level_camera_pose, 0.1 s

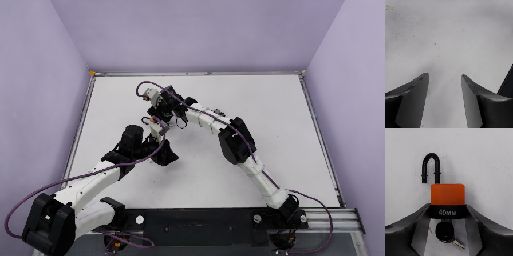R -174 900 594, -70 65 29, 42 4 91, 46. L -89 824 382, 78 48 41, 60 -36 -71, 43. Camera 953, -1 86 51, 100 2 0
R456725398430565529542504591046 L478706345578548541560464429043

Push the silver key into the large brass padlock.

R453730399436567537551501586001 L470711346569555547569470434043
